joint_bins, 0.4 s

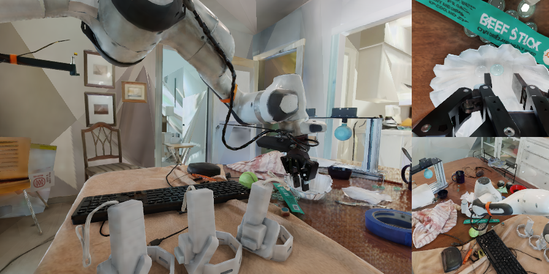R joints 0 65 -13 -57 9 134 13, 829 -114 35, 21 -9 -97, 39 92 0, 32. Camera 173 -392 228, 66 75 -7, 75 -66 3

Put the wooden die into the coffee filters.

129 117 128 121 127 124 126 90
